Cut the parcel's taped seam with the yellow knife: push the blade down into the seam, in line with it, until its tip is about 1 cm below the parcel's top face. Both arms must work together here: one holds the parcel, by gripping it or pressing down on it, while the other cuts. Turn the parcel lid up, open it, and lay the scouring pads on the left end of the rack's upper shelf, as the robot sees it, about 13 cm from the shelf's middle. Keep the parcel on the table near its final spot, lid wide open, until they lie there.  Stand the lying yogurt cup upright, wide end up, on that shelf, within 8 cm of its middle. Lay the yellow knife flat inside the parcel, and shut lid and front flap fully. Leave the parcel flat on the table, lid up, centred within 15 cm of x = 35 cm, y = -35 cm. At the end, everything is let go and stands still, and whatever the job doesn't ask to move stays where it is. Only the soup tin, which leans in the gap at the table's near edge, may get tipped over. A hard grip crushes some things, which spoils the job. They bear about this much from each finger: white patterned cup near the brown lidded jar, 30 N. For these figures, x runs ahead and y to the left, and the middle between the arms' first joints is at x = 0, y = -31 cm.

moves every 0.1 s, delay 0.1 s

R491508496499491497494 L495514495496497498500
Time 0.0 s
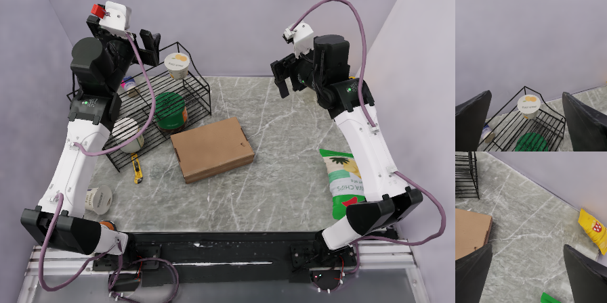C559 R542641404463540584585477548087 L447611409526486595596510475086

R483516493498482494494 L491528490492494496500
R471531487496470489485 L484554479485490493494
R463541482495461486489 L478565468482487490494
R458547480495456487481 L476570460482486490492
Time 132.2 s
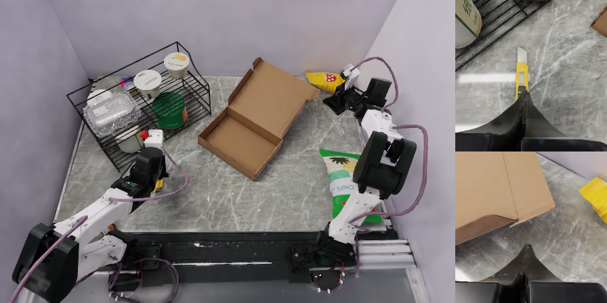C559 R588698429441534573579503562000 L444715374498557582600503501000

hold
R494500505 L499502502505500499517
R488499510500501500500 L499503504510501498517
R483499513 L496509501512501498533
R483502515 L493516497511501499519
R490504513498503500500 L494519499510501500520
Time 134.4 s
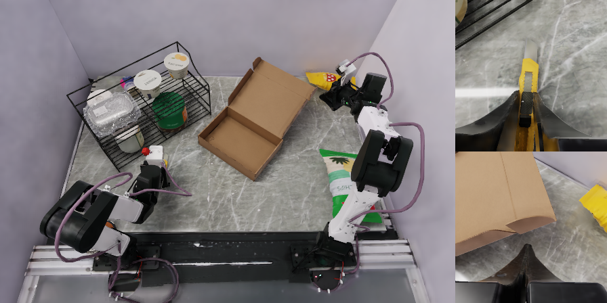C559 R585696432441534574579502562000 L442732376500546589600500500018

R500502491 L492511483487500506490
R500502492 L492502479486499507490
R501501494 L494491478486499506490
R502499497 L498476484490499505490
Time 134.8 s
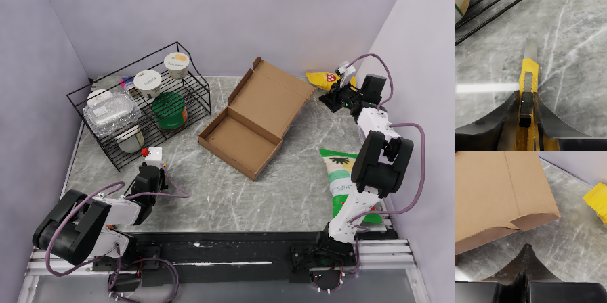C559 R584696431441534573578503562000 L441732372499551586600503499018

R502500499 L501462491494499503490
R501502499 L508452503502499499490
R500502500 L510448510508499496490
L508463509507498496490
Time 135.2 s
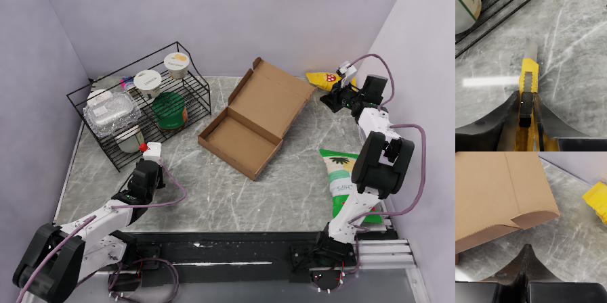C559 R585696430441534573578503562000 L441723370499554584600506498018

L506475507505498497490
L505481506504498497490
L506481506504498497490
L506479507505498496490
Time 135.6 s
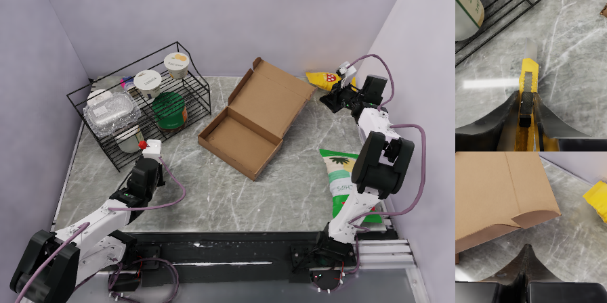C559 R585696430441534573578503562000 L441720370499554584600506498018

L506479508505498496490
L505480508505498496490
L503486505504498497490
L501494501
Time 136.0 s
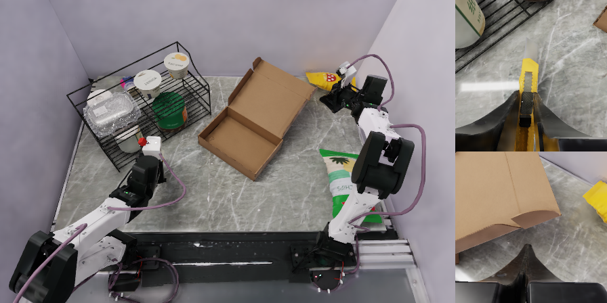C559 R585696430441534573578503562000 L442716372499551586600504499018

hold
hold
hold
hold
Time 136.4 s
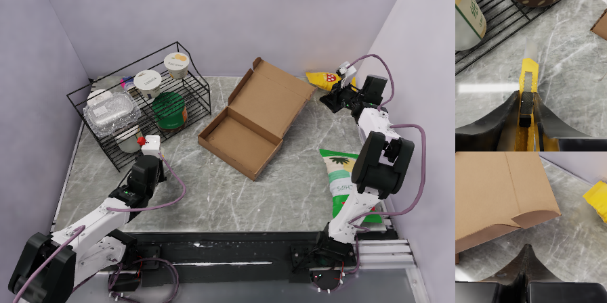C559 R585696430441534573578503562000 L442715372498550587600503500018

hold
L509498505501499500490
L518495509501498499490
L534491517501497499490
L544486524502496498490
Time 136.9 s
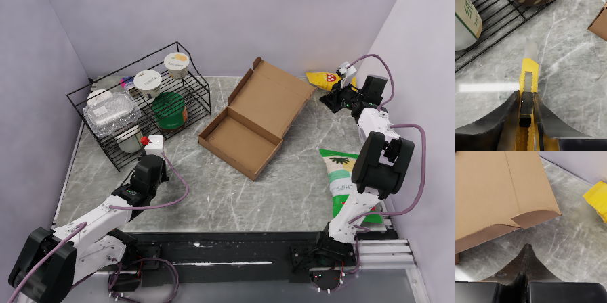C559 R585696430441534573578503562000 L444715372498550586600503500018

L548487528503488499490
L548491527503481499490
L547497526501476501490
L543502523500474502490
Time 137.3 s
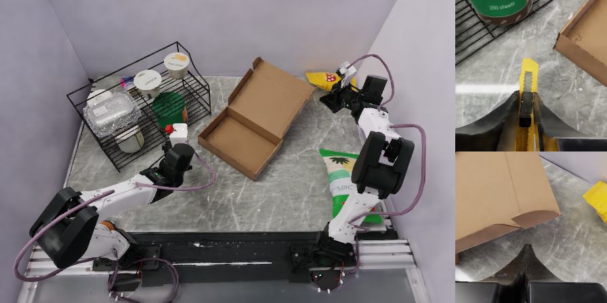C559 R585696430441534573578503562000 L464711382495549587600503505018

L539504522499475504490
L535506519498476505490
R498503498494502507500 L531507516497478506490
R496506496487504515500 L527507513496480507490
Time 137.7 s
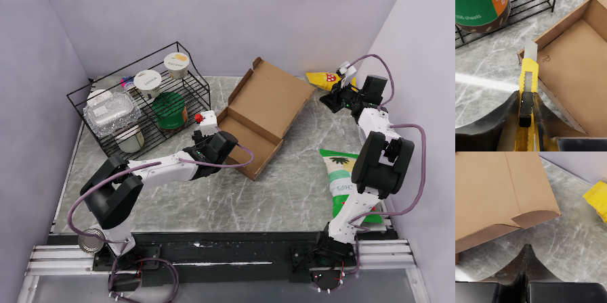C559 R585696430441534573578503562000 L483709391479549584597501524018

R494511494478507526500 L522507510496482508490
R493515492470508534500 L518508507496484509490
R495521493467509538500 L513510505496486509490
R496525493465509539500 L510511504496487510490
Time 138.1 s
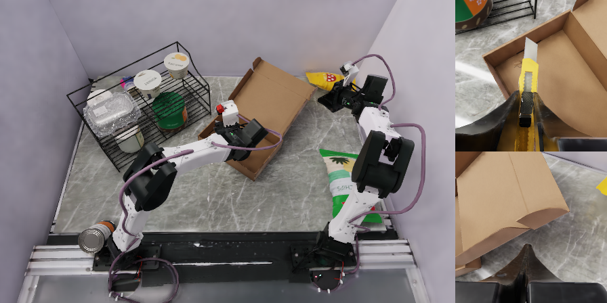C559 R583697429438534571579527555000 L498709399468550580593499538018

R495526493465510539500 L510516506497489510490
R494522494466509538500 L511519509498490509490
R494519496467509537500 L513531512499494508490
R496517498467509537500 L515539515499497507490
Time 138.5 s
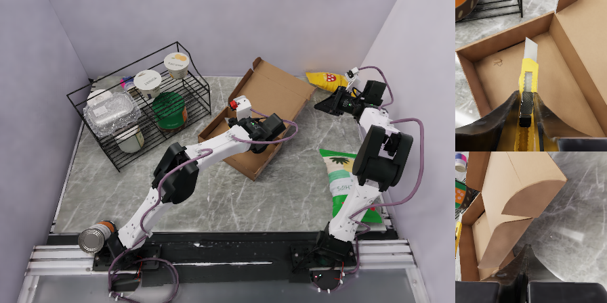C559 R582704427434534567567566533000 L507711404461551577589498546018

R496522499466510536500 L511547515499499507490
R495527500464510535500 L510549515499499507490
R495530502464509533500 L504544511499499507490
R495529505465509533500 L502536510500499506490
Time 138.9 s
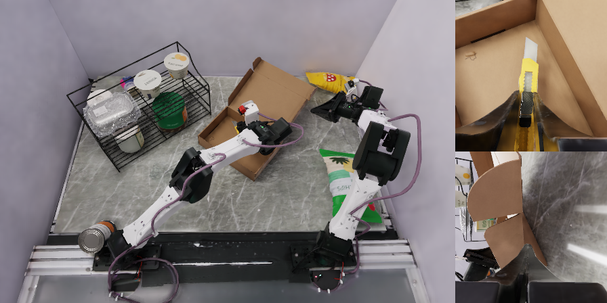C559 R580710427430534563544590501000 L514724409460551577588498547018

R496526504473507525500 L494528503499499507490
R497523502480504518500 L491521501499499507490
R499514502490502511500 L490514500500499506521
R500507502496500506500 L490513500499499506521
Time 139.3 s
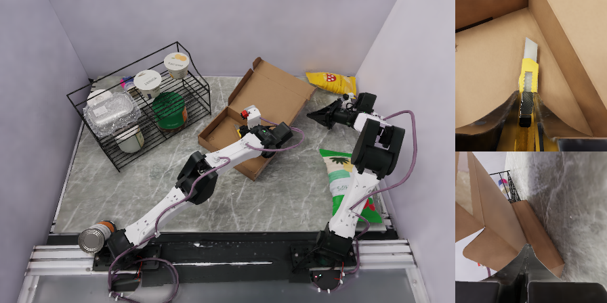C559 R579718427427535560523594474000 L516730411460551576588498547018

R500504501498500504500 L489512499499499507519
R500504501499499503500 L489508499499499507500
R500504501 L489508499499500507500
R500504501 L489508499499499507500
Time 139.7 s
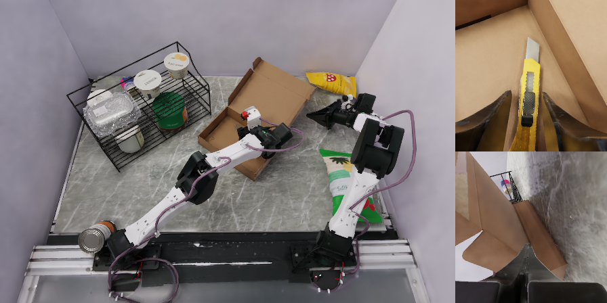C559 R579718428427534559521594472000 L516732411460551576588498547038

R500505500 L490508499499500507500
R500504499 L493501499500500505500
R501502500 L494501499499500504500
L496501499
